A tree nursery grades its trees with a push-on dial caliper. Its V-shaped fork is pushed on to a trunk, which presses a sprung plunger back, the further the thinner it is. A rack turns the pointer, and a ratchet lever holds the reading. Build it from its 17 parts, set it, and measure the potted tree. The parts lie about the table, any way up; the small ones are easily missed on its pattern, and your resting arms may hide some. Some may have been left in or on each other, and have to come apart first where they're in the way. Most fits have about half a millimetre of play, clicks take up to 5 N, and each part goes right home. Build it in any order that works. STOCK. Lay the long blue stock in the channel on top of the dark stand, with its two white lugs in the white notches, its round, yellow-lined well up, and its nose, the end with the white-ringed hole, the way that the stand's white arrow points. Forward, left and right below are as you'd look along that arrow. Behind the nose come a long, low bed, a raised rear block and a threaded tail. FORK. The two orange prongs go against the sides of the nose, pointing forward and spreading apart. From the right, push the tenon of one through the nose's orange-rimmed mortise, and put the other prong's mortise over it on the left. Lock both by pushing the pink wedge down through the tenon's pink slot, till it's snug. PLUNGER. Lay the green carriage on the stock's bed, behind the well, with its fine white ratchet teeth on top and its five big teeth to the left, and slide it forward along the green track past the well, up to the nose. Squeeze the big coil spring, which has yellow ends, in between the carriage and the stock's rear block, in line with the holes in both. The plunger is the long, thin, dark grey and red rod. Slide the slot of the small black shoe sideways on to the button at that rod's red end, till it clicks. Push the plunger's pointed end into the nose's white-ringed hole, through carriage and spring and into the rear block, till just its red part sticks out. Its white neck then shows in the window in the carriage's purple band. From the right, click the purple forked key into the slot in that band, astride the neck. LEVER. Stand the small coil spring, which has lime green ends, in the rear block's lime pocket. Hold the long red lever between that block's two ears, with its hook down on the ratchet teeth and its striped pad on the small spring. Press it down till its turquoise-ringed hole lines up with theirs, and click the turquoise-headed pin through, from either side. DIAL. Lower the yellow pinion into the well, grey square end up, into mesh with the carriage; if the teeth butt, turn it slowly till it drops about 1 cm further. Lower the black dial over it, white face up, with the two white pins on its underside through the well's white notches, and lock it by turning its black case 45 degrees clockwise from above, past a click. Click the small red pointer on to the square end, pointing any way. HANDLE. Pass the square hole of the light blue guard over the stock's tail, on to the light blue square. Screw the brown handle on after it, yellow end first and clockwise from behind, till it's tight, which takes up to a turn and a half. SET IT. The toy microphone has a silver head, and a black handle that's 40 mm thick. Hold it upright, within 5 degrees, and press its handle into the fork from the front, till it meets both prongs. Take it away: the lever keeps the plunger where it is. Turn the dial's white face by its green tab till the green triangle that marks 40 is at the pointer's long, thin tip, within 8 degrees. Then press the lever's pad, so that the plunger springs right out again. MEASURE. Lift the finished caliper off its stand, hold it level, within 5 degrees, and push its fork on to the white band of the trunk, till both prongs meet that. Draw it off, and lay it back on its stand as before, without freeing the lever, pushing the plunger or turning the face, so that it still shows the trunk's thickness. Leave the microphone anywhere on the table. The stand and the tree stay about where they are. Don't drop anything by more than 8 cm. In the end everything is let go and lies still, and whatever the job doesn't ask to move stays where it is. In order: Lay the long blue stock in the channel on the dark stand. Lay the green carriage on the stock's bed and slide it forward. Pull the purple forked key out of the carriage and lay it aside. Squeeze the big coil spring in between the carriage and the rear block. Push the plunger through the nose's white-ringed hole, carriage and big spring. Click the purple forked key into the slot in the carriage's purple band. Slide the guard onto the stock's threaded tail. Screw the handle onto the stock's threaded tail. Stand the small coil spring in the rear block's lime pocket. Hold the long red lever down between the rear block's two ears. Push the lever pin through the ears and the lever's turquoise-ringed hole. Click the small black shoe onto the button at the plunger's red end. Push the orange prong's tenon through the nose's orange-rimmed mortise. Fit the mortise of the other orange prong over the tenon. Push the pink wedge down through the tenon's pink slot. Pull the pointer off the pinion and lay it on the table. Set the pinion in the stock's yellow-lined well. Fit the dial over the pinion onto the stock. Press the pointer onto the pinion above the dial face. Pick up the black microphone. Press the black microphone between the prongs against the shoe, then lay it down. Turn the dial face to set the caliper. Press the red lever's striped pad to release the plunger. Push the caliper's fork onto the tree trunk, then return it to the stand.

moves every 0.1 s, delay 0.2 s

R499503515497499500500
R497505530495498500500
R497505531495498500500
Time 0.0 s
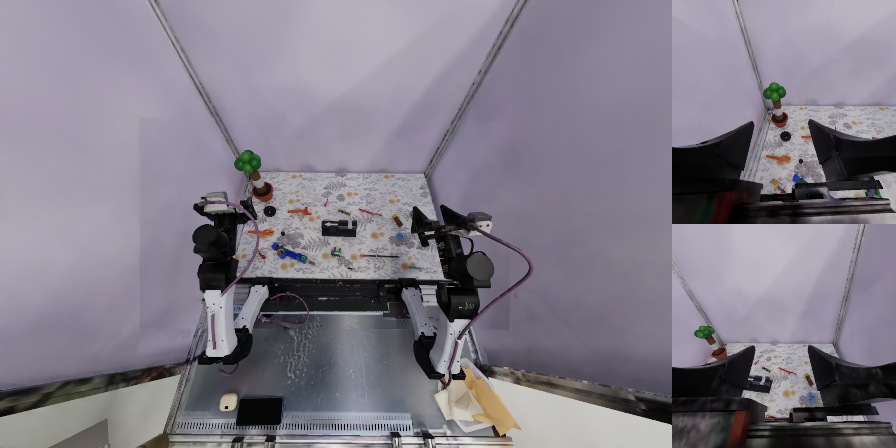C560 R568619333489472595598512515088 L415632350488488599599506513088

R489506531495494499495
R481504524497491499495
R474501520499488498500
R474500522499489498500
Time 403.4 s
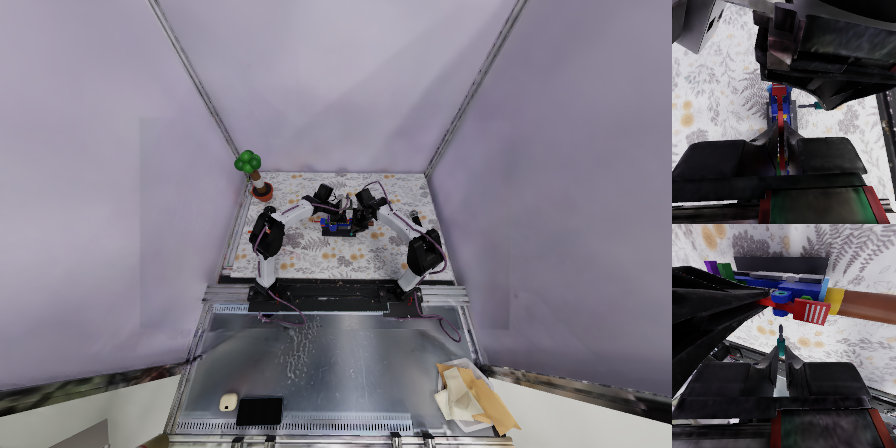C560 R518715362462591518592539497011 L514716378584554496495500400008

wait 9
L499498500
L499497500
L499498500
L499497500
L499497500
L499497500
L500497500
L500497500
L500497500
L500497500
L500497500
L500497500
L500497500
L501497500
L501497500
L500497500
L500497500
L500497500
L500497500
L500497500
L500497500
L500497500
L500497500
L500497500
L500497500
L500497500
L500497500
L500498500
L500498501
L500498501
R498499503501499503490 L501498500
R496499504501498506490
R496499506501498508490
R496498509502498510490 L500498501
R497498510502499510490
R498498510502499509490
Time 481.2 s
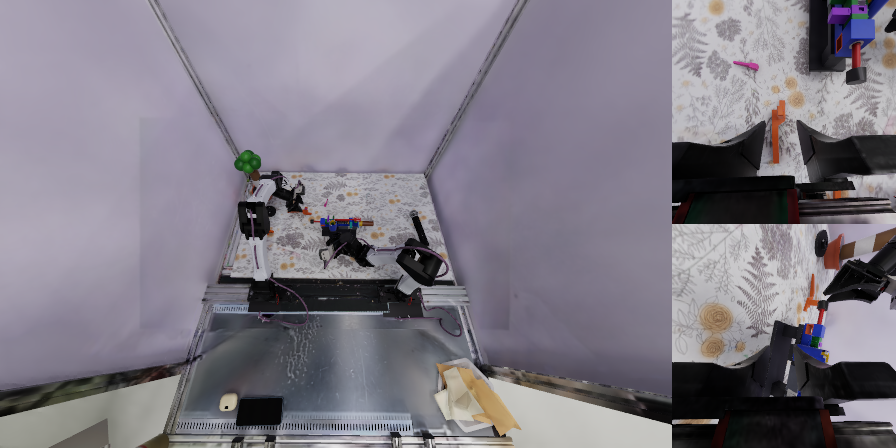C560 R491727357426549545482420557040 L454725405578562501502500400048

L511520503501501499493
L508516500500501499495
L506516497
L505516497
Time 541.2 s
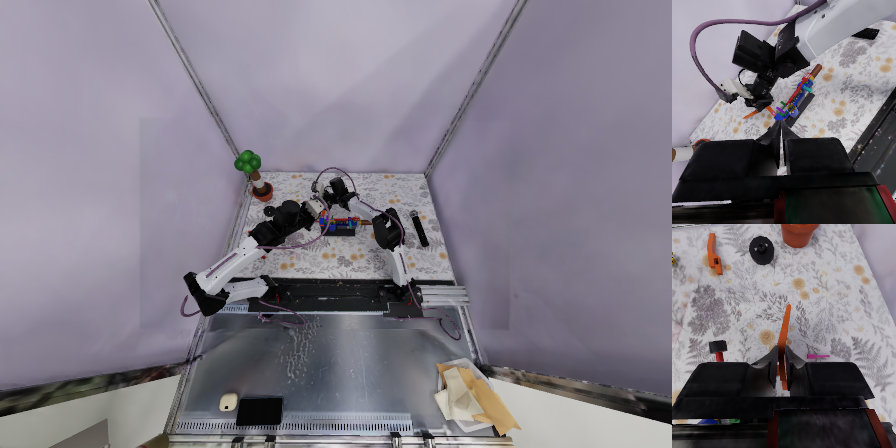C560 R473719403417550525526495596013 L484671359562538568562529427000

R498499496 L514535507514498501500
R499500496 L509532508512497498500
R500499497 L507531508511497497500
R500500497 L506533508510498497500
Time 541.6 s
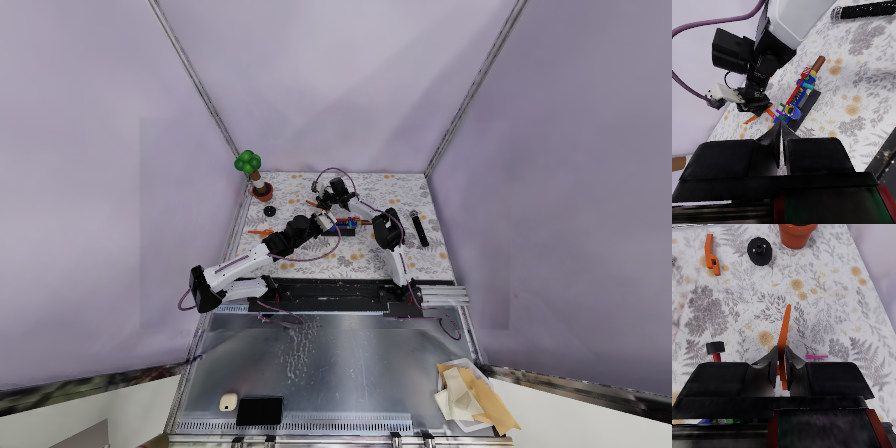C560 R473719403417550526526494596013 L489683358562534571557543430000

R500500497 L505534508509498497500
R500500497 L504538507508498497500
R500500497 L504539505508499497500
R500499497 L504537505508499497500
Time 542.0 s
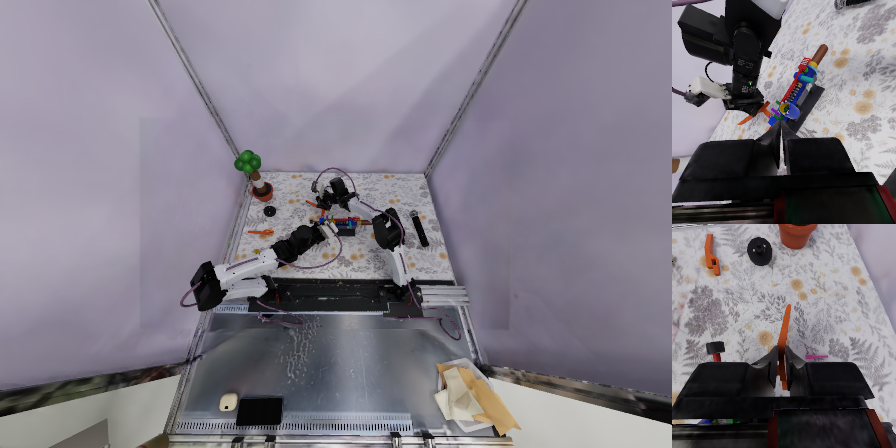C560 R473719403417550526526494596013 L490696358561530573556549433000

R500500497 L503537504508499497500
R500499497 L502535504508498497500
R500499498 L501532502507498497500
R499499498 L499532502506499498500
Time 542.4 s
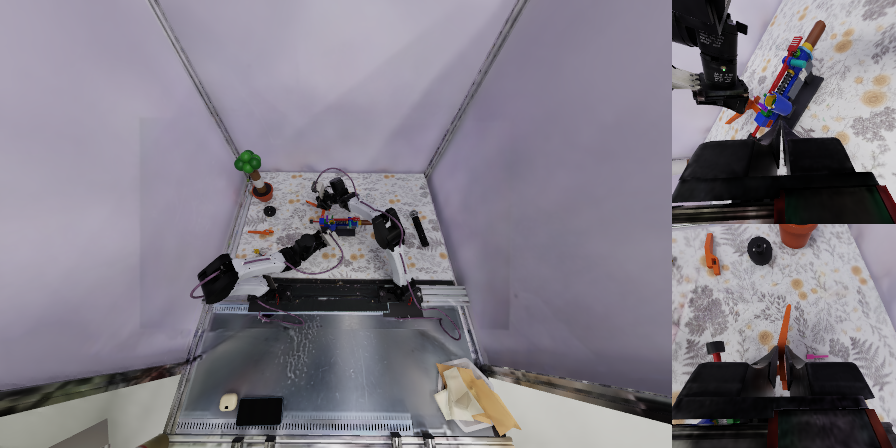C560 R473719403417550526526494596013 L490711358561529574554553435000

R499498499 L498530501506499498500
R499498499 L497525501505499498500
R499498499 L496522501504499499500
R499498499 L496515501503499498500
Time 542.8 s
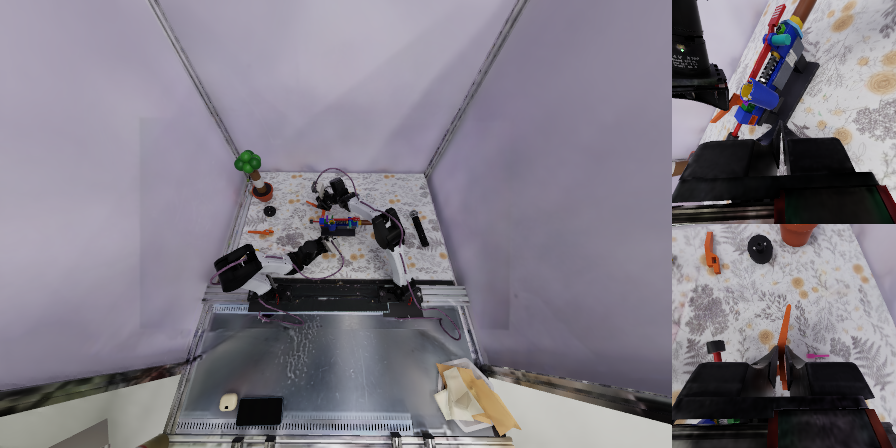C560 R473720403417550525526495596013 L490722358560529574552557436000

R499498499 L496513501503499499500
R499498499 L494514500
R499498500 L493510499
R499498500 L493508501500498500500
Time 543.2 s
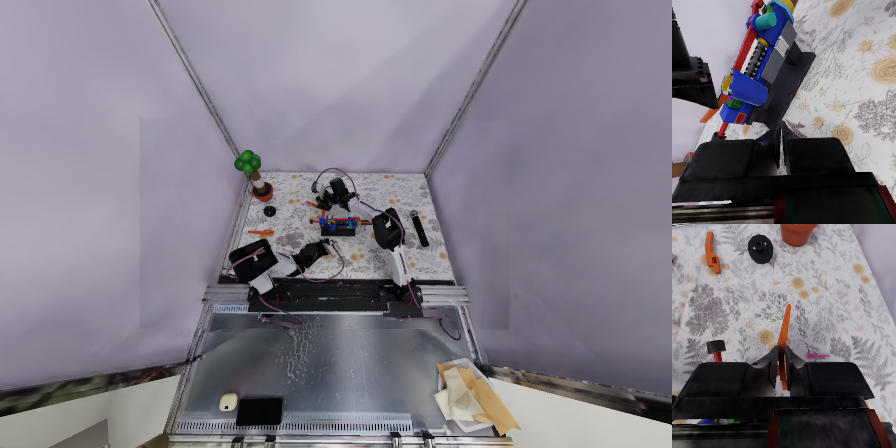C560 R473720403417550525526495596013 L491730358560529574550559437000

R499498500 L492507503
L492509505
R500498500 L491511506499498501500
L491511506
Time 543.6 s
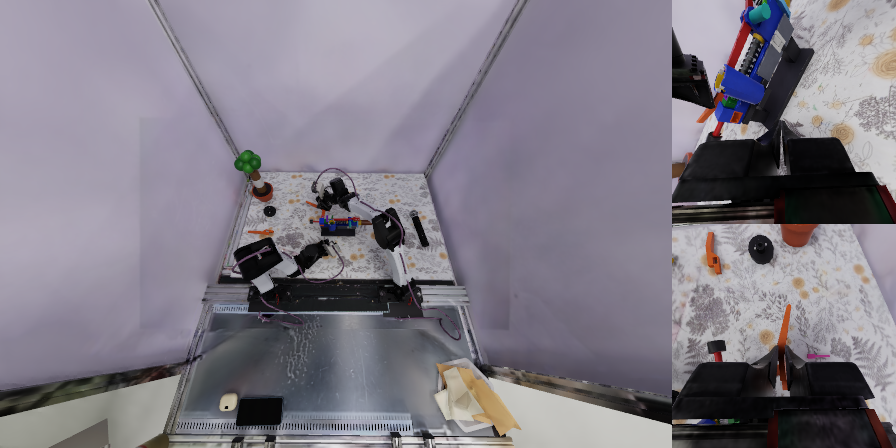C560 R473720403417550525526495596013 L490732358560529574549560437000

L492508506499498500500
L495506504
L496504502
L497502502
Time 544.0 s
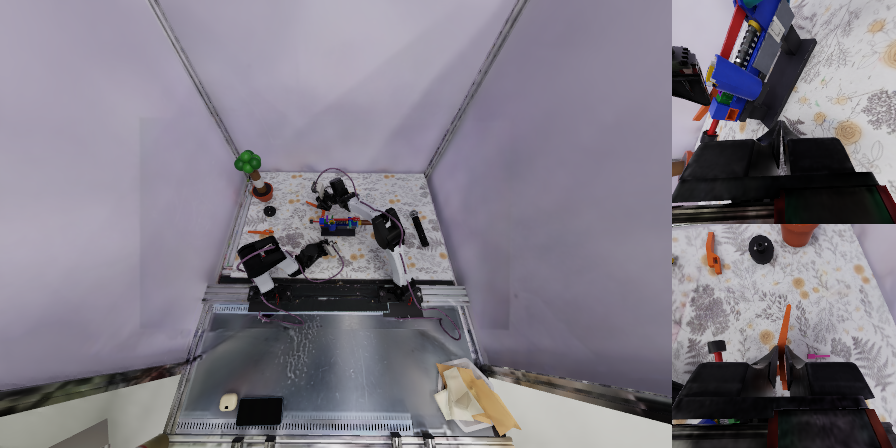C560 R473720403417550525526495596013 L489735360558531575549560437000

L497502502
L497501502
L497501502
L497501502
L498502500
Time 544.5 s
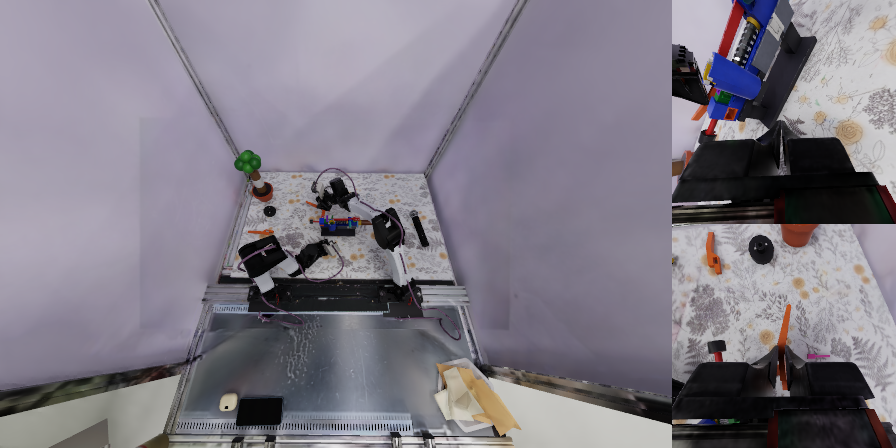C560 R473720403417550525526495596013 L489735360558531575549560437000

L498502499
L498502499
L498502498
L498502498
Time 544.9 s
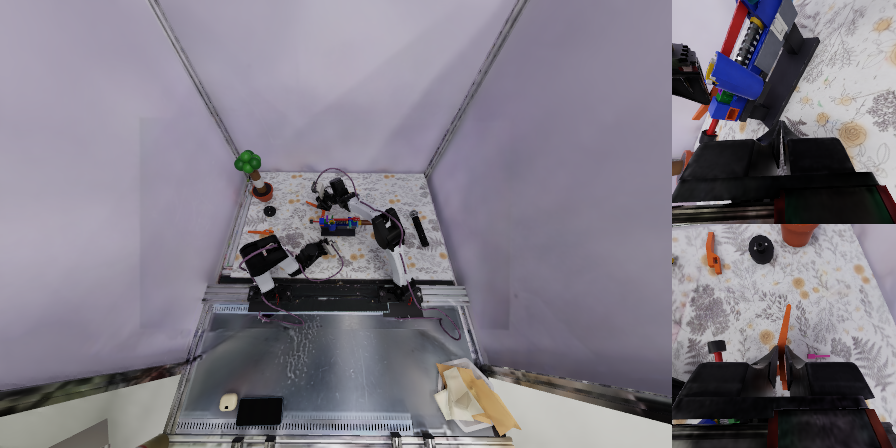C560 R473720403417550525526495596013 L489735361558530576550560438000

L498502499
hold
hold
hold
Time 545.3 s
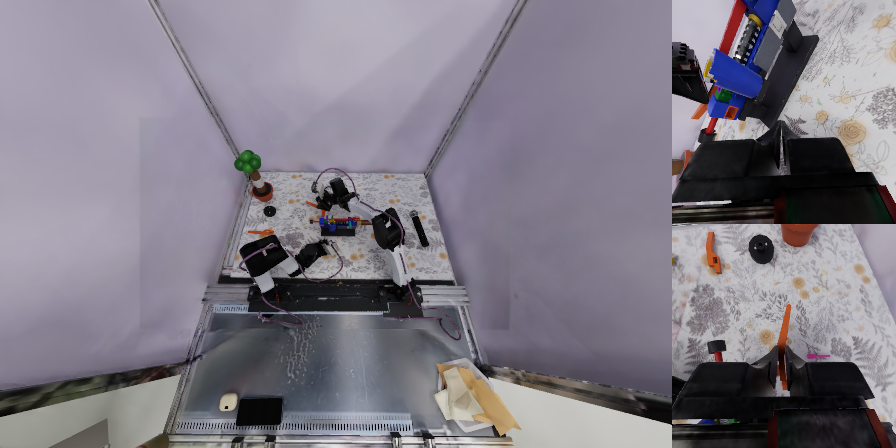C560 R473720403417550525526495596013 L488735360558531575549560437000

R500501496496497498490 L496506497494499501514
R501504491492493497490 L492511494488498502507
R501506487489491495490 L488516492483497502506
R501508487487489495490 L487518491481497503500
R499512495488489495490 L486513492478496500500
R498518503488489495490 L485507494476495498500
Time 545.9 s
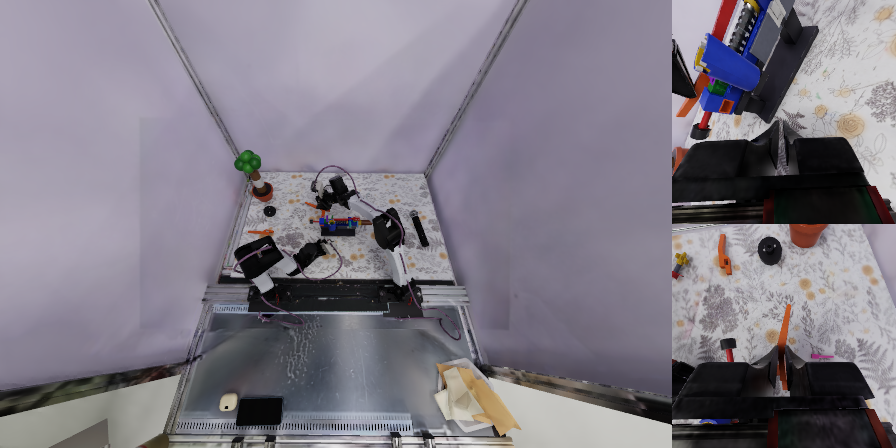C560 R472716400416552518521499598013 L486737360556537574551555433005

R497522503491492495490 L486496497475493495505
R499521501493495496490 L488491498474493494505
R504522497494497496490 L488494495473493495507
R503518500496498497490 L486498493471494495500
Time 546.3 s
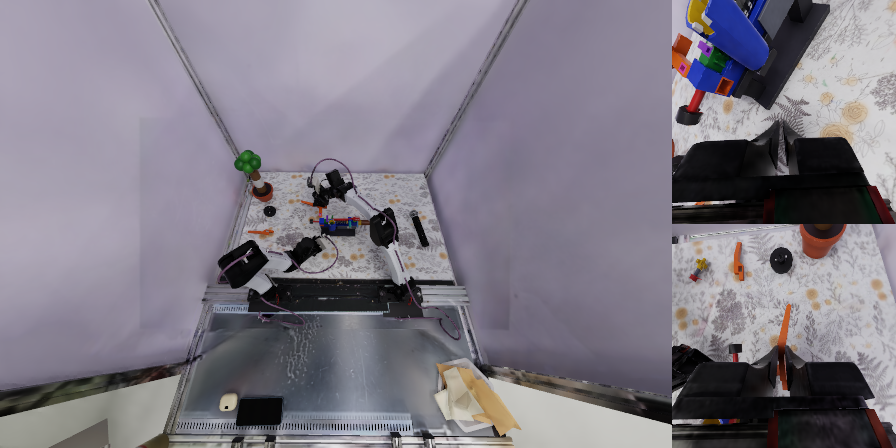C560 R468713401415553508512504599013 L480737360553549569558539428007

R502517503497499498490 L485499491471494495506
R502517504497499498490 L485496491471494495500
R502518504497499498490 L487493491472494494506
R502518504497499498490 L488490491472494494500
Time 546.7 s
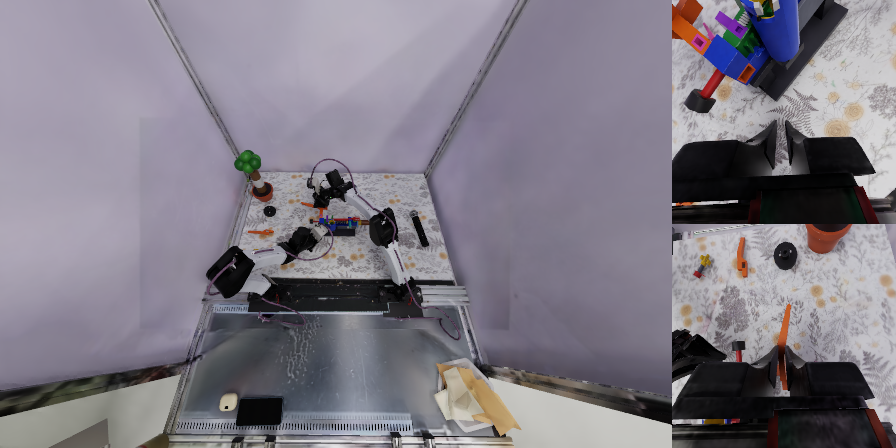C560 R469714399416554506510506599013 L475735361550561561567518428014

R502518503497499498490 L487490491472494494506
R503514502 L486490490472495493500
R503505502 L486490489472495493506
R502497502 L486493488471495494500
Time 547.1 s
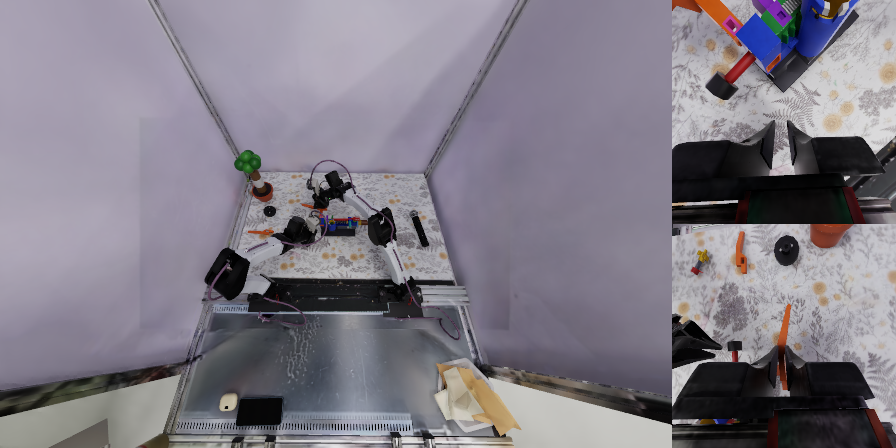C560 R469718400417555503509508599013 L470732362549570551574496433020

R500493502 L487493487470496494506
R499495501 L488492488470496493500
R499496500 L487491487470495493506
R499497500 L487490487470495493500
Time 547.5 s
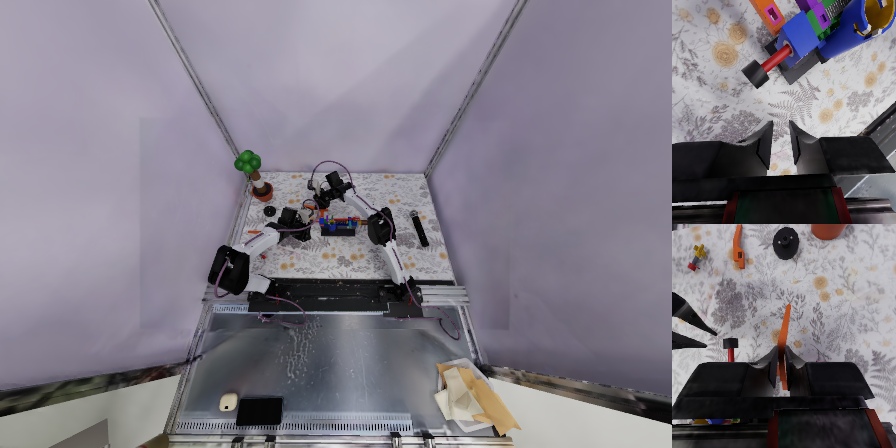C560 R470719400417556503509509599013 L464729363550577539579477443026

R499498499 L488489486470495493506
R499498500 L488488486470495492500
R499498500 L488487485470495492506
L488486485471495492500
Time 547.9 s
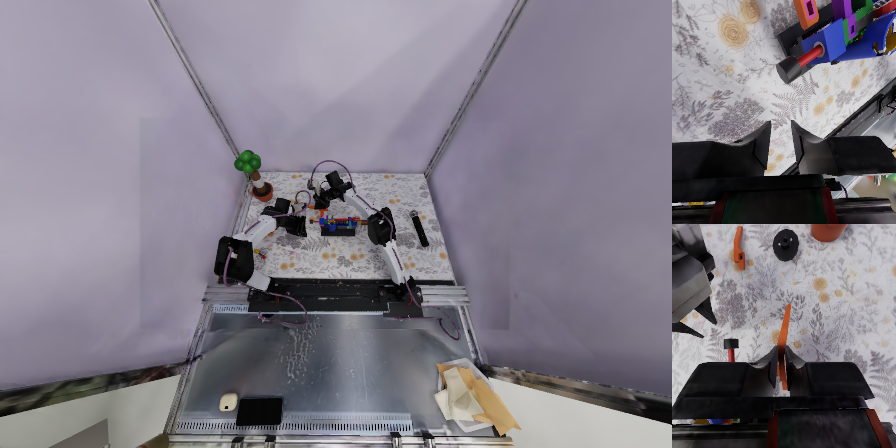C560 R470719400417556503509509599013 L458726364552582524582460458032

R499498500 L494488484477497493500
L497489487482498494500
L499490489486499494500
L499489494488499495500
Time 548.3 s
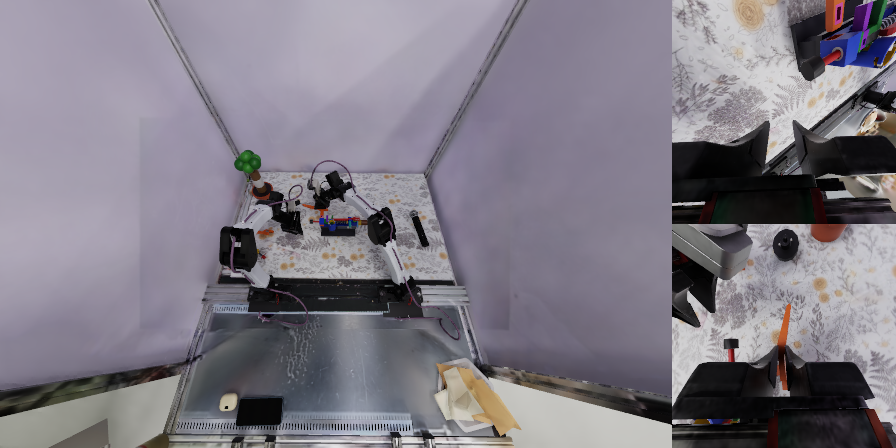C560 R470719400417556503509509599013 L453725365555583511582449475037

L498490497490499495500
L497490498491499496500
L498491498491500496500
L498491498491500496500
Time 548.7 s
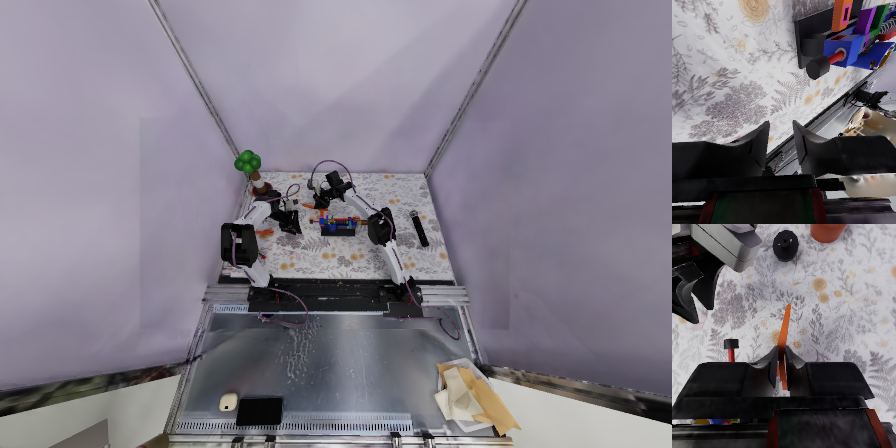C560 R469719400417556503509508599013 L452724365557582506582445482037

L500491496493501496500
L502492493494501496500
L503492492495502496500
L504492492496502497500
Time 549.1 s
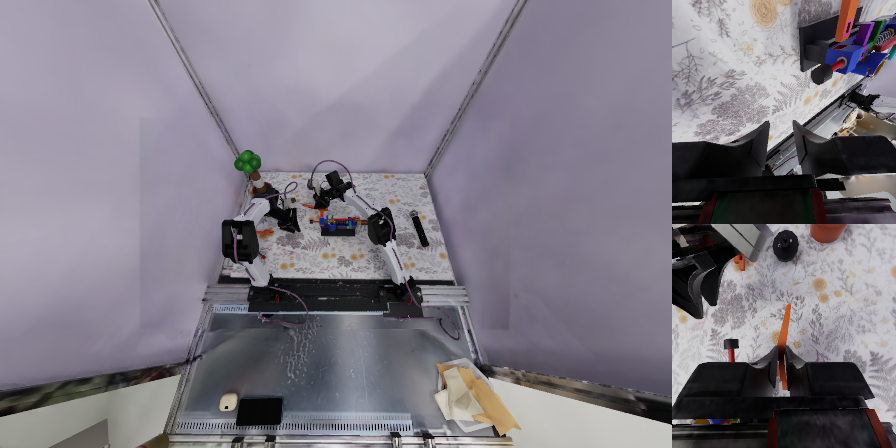C560 R469719400417556503509508599013 L450723367557582505581444486037

L504492493496502497500
L504492493497503497500
L503493494497502497500
L502496495498502498500
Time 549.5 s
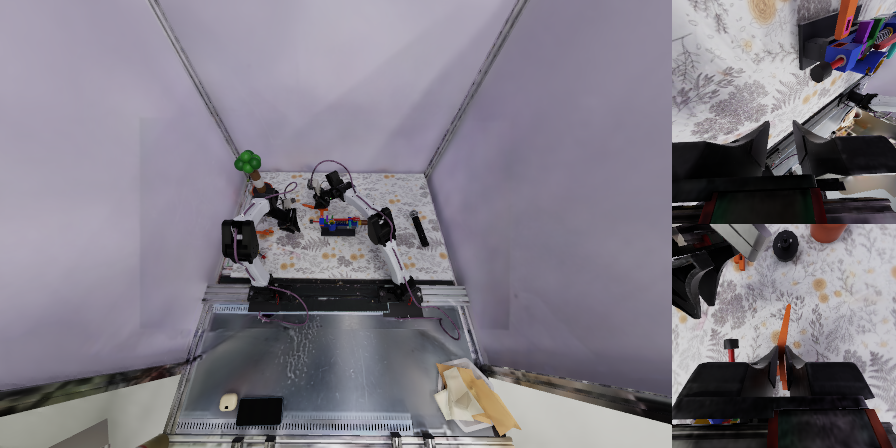C560 R469718400417556503509508599013 L450723367558581504581443487037

L501499496
hold
hold
hold
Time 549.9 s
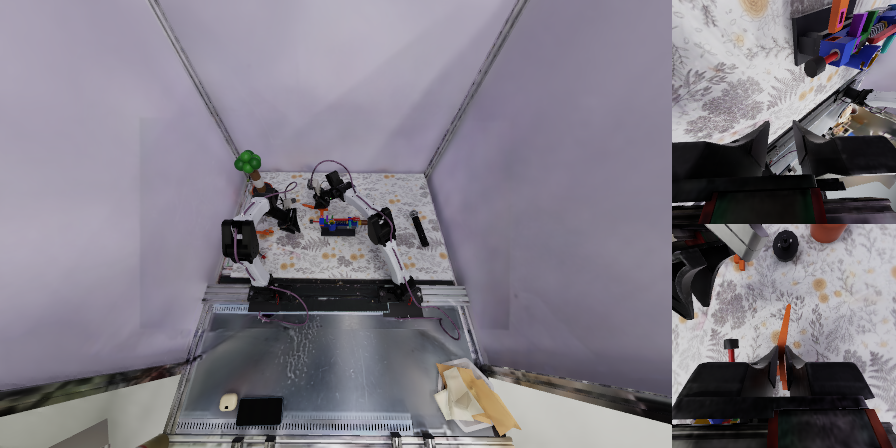C560 R469718400417556503509508599013 L451721365560580501579440487037

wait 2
R501500499
hold
R501500499
R502500498
R502500498
R502500497
R502499497
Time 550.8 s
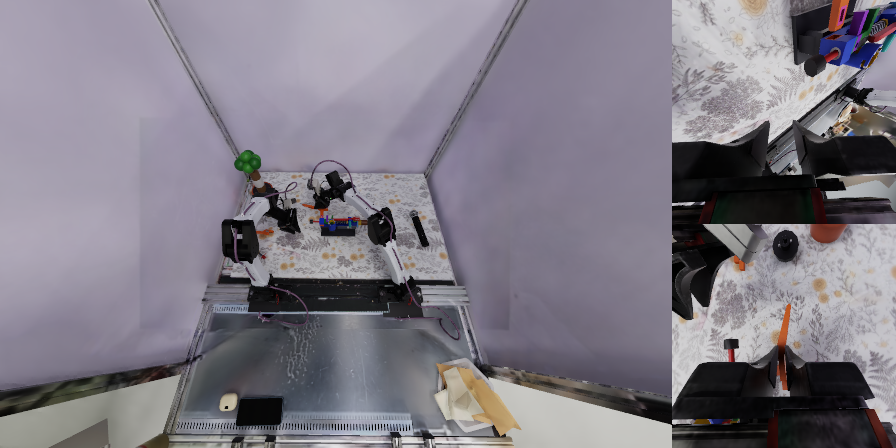C560 R470719400417556503509509599013 L451721365560580500579440487037

R501496497
R501493499
R501493498
R501493499
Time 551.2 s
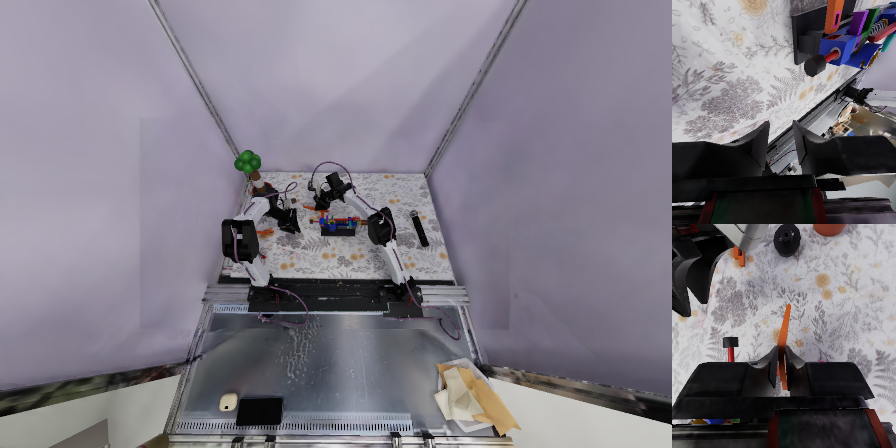C560 R470720399417556502509510599013 L451721365560580500579440487037

R501494499
R500495500
R500495500
R500495500
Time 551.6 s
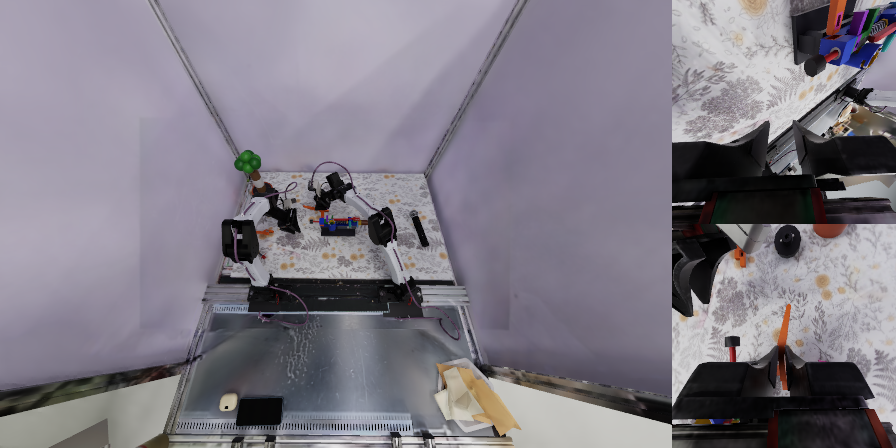C560 R470720399417556503509509599013 L451721365560580500579440487037

R500496500
hold
hold
R500502500
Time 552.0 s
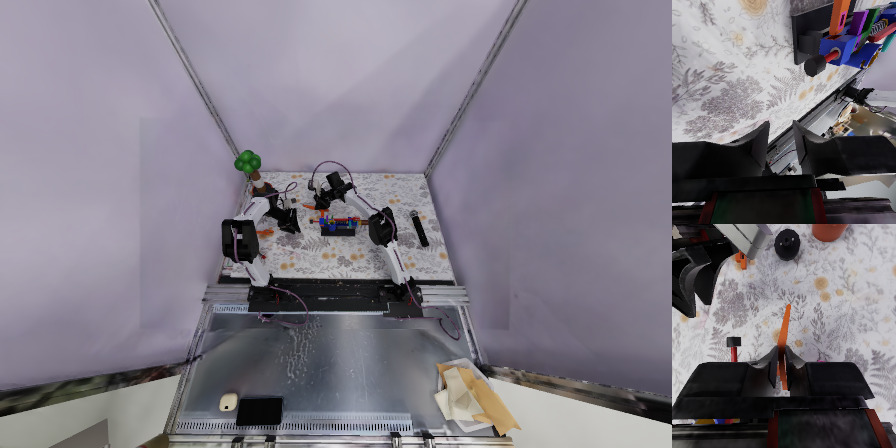C560 R470718399417555503509508599013 L451721365560580500579440487037

R501502500
R500502500
R500502500
R500502500
R501502500
R500502500
R500502500
R500502499
R500503499
R500503499
R500502499
R500501500
hold
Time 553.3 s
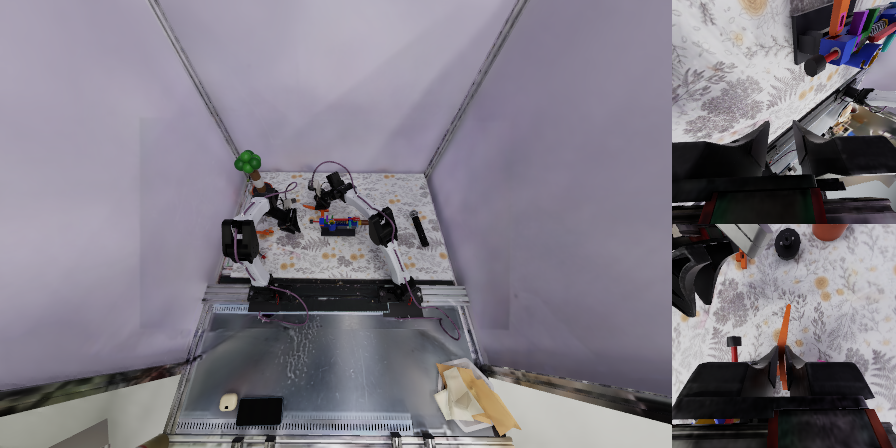C560 R470719399417556503509509599013 L451721365560580500579440487037

hold
hold
hold
hold
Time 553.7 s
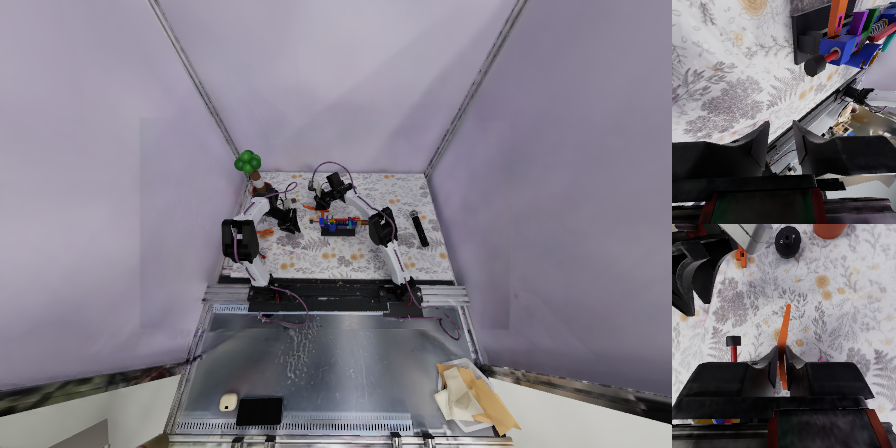C560 R470719399417556503509509599013 L451721365560580500579440487037

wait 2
R500499499
R500498499
R500498498
R500497499
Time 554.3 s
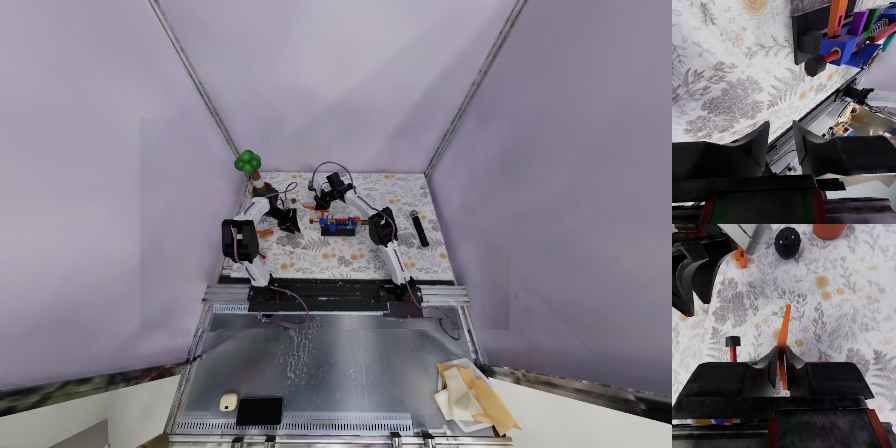C560 R470719399417556503509508599013 L451721365560580500579440487037

R500497499
R500498499
R500500498
R500501498
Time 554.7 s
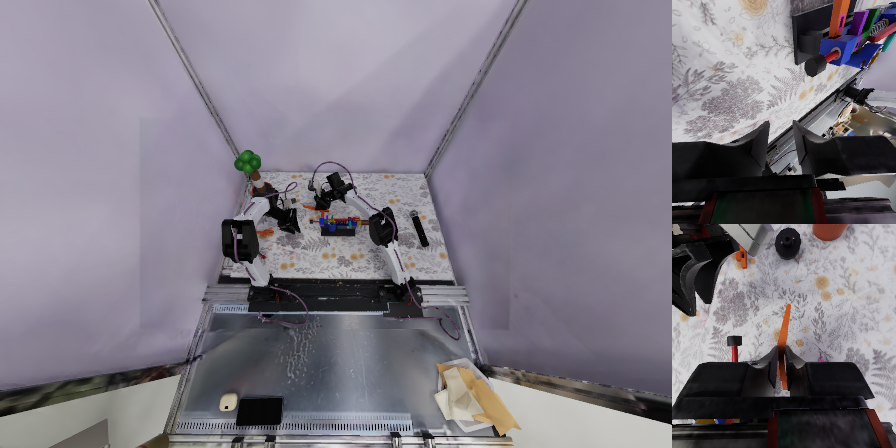C560 R471719399417555503509508599013 L451721365560580500579440487037

R500500498
hold
R499499498
R499500497
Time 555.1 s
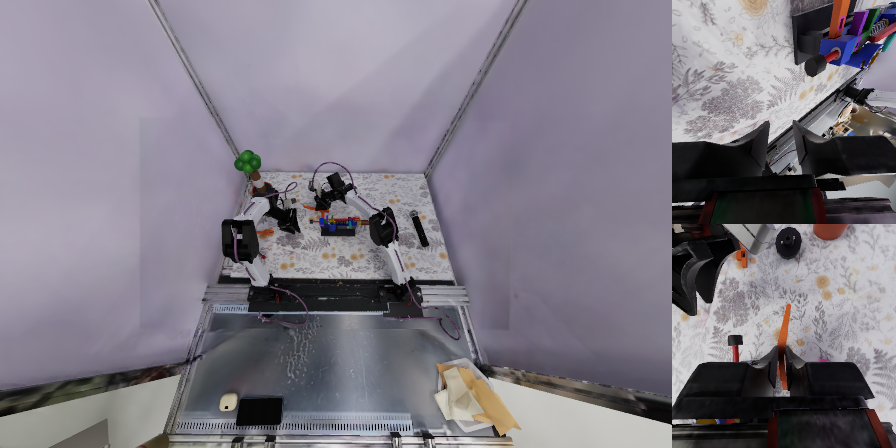C560 R471719398417555503509508599013 L451721365560580500579440487037

R499500497
R499500496
R499500496
R499501495
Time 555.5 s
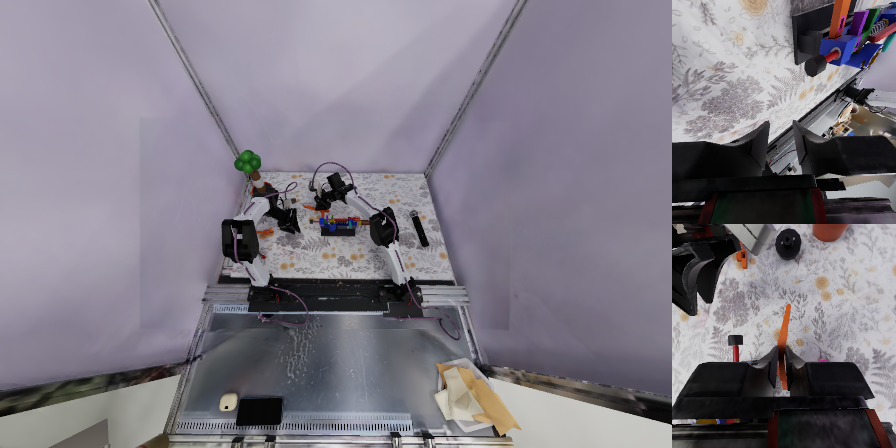C560 R471719398417555504509508599013 L451721365560580500579440487037

R499501495
R498501494
R498501494
R498502494
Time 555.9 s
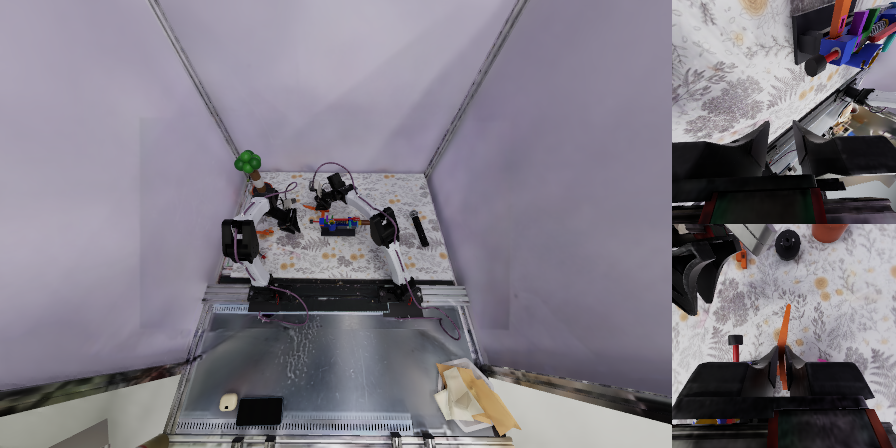C560 R471718398416555504510507599013 L451721365560580500579440487037

R498502494
R498502494
R498502495
R498502495
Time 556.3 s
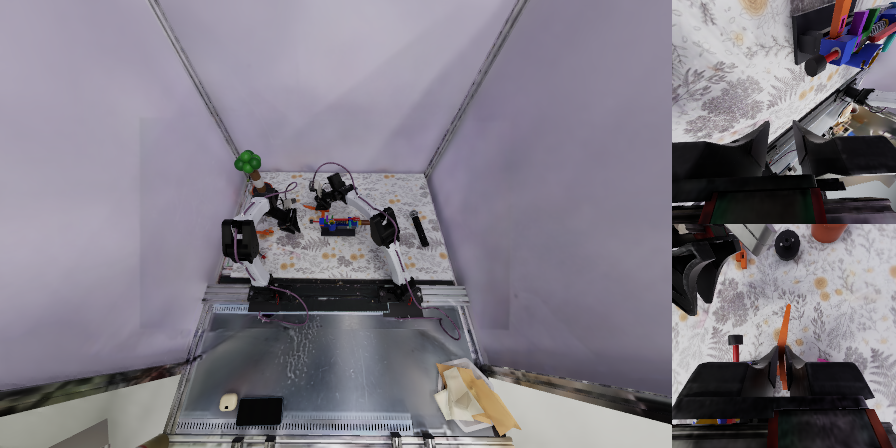C560 R471718398417555505510506599013 L451721365560580500579440487037

R498502495
R499501495
R499501495
R499501496
R500501496
R500501496
R500501496
R500501496
R500501496
R500501497
R500501497
R500501497
R500501497
R500501497
R500501497
R500501497
R500501497
R500501497
R500500498
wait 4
R499500499
R499500500
hold
R499500501
R498500502
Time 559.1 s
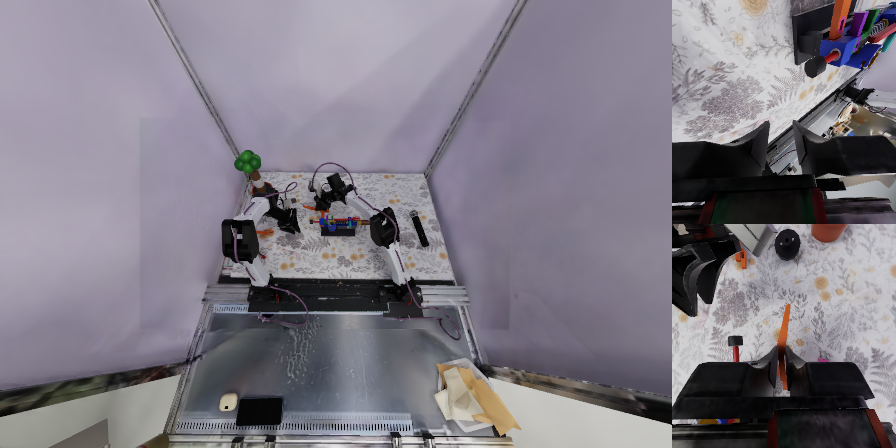C560 R471718398417555505510507599013 L451721365560580500579440487037

R498500503
R498500505
R498501507
R499502508
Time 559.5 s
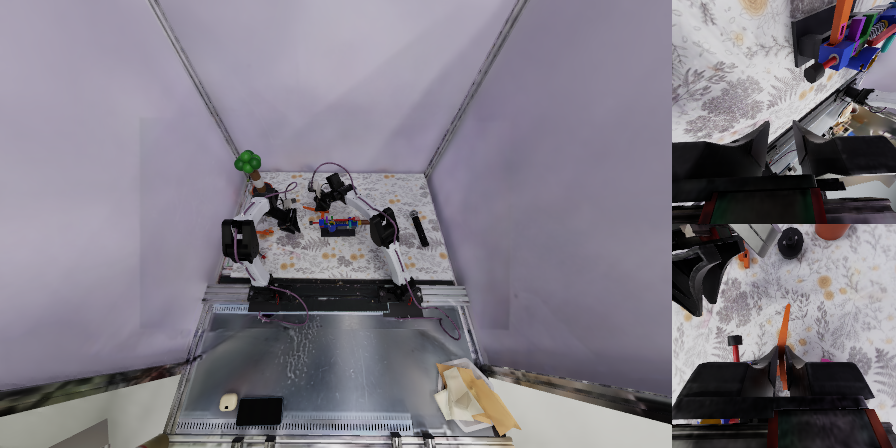C560 R471718397417556503510508599013 L451721365560580500579440487037

R499503508
R498504509
R498504509503501501490
R498504509503501501490
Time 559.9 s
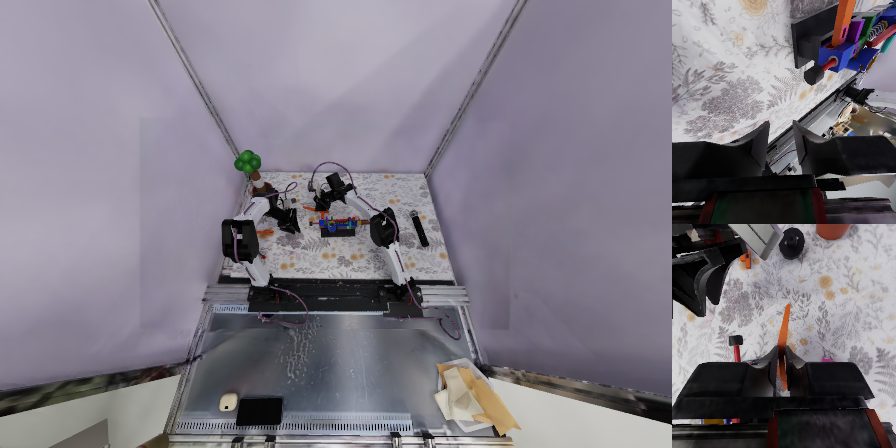C560 R471717396418556503510509599013 L451721365560580500579440487037

R498504509503501501490
R498504509503501501490
R498504508
R498504508
R498504508
R499503508
R500502508503501501490
R502500508503501500490
R503498507503501500490
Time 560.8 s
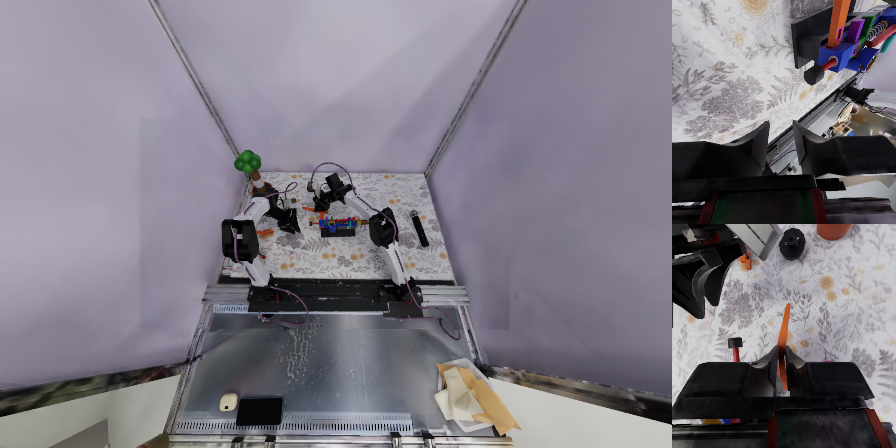C560 R470719396417556502510510599013 L451721365560580500579440487037

R503499506
R503499506
R503499505
R502499504
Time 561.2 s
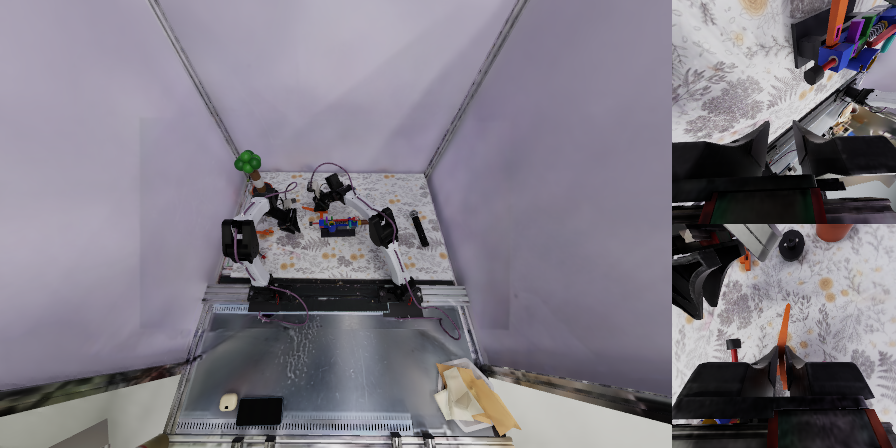C560 R469718397417555503510509599013 L451721365560580500579440487037

R502499503
R501500503
R502500502
R502501502
R502502501
R502501501
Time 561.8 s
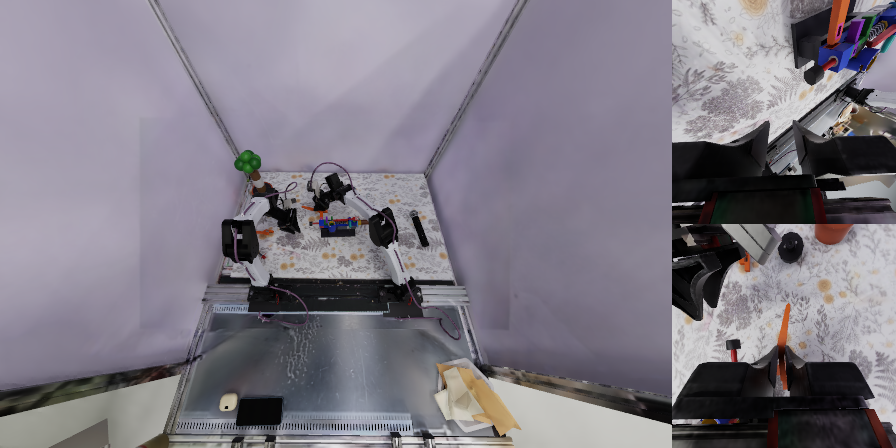C560 R469718397417555503510508599013 L451721365560580500579440487037

R502501500
hold
hold
R501501499
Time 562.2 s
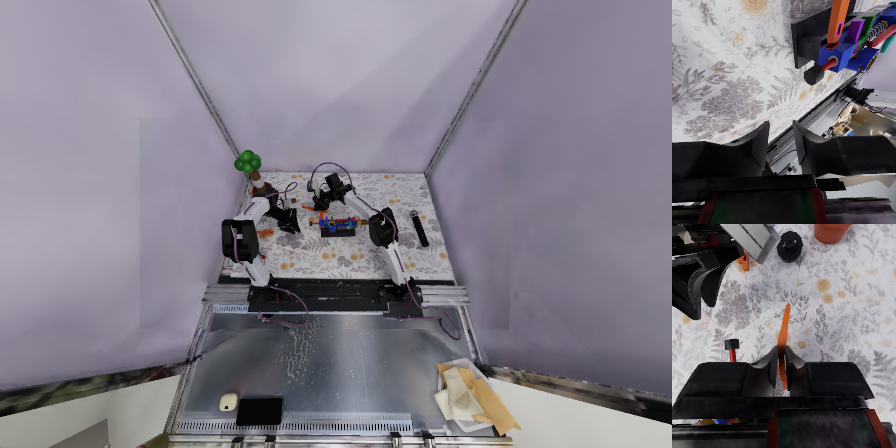C560 R469718397417555504510507599013 L451721365560580500579440487037

R500501498
R500501498499499500490
R500502497
R500502497
R500502497
R500502496499498500490
R500502496
R500502495
R499502495
R499502495498498500490
R499503494498498500490
R499502494498498500490
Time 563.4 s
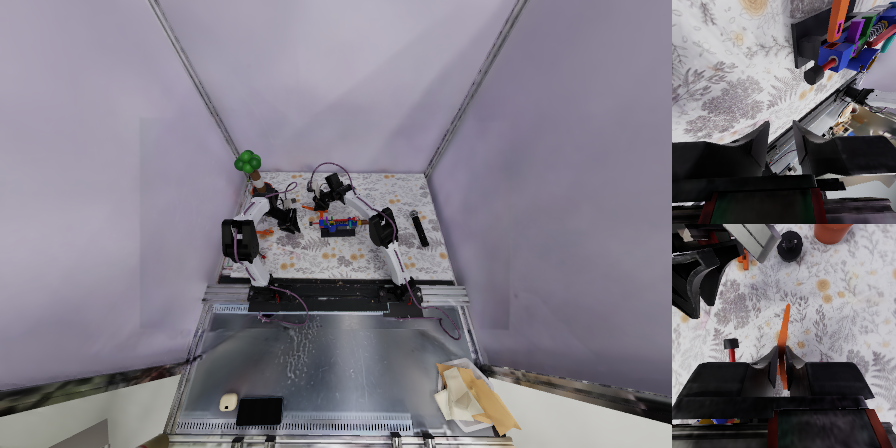C560 R469718397417556504509507599013 L451721365560580500579440487037

R499502495
R498501496
R498501496
R498501496
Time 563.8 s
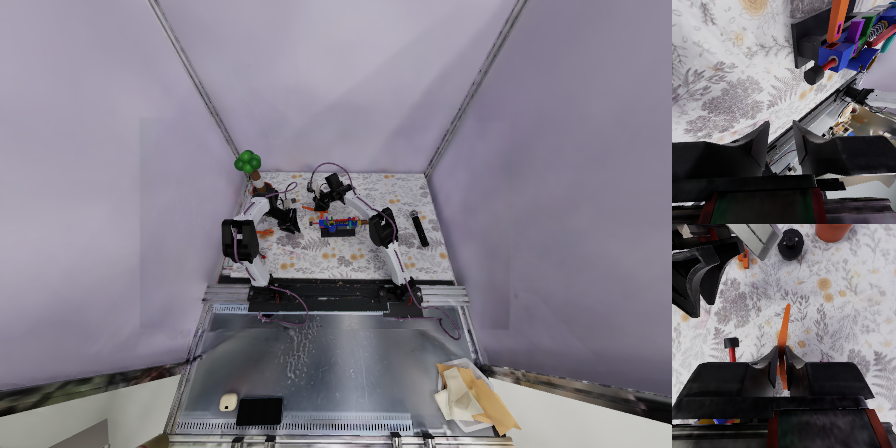C560 R469718397417556503509507599013 L451721365560580500579440487037

R498500497
R498499498
hold
hold
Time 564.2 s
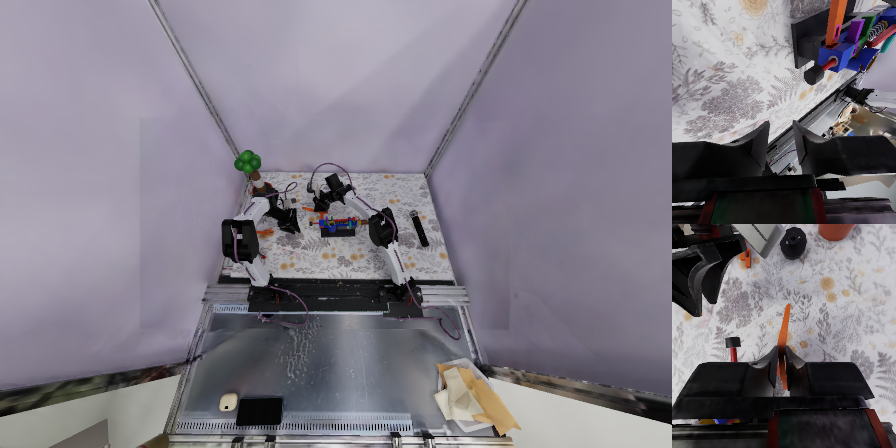C560 R469719396417556502508508599013 L451721365560580500579440487037

hold
R500499501
R500498501
R500498501
R499498500
R499498500
R499498500
R500498500
R500498499
R500498499
R500498498
R500498498
R500498498
R500498498
R500498498
R500498498
R500498498
R500498498
R500496499
R499495499
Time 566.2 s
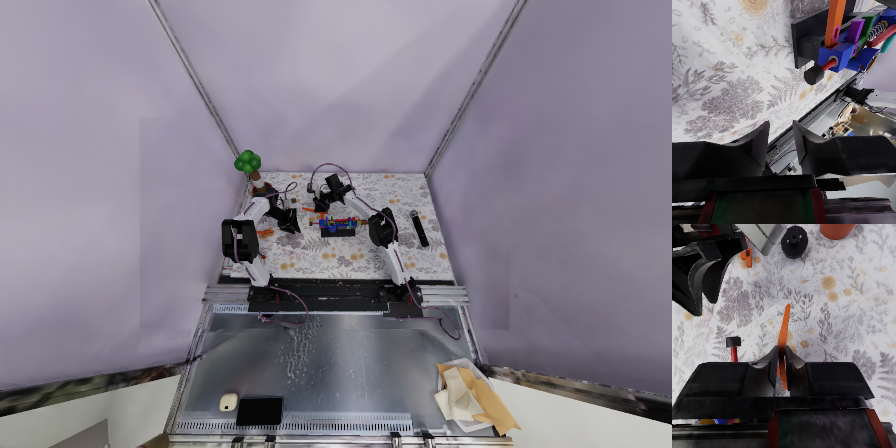C560 R470720396417556501508509599013 L451721365560580500579440487037

R499494499
R500494499
R500494499
R499494499
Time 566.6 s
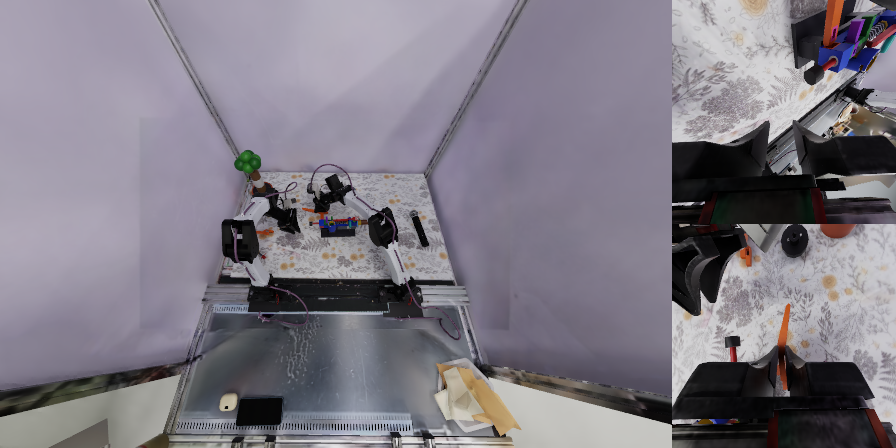C560 R470720396417556501508509599013 L451721365560580500579440487037

R499495499
R500497499
hold
hold
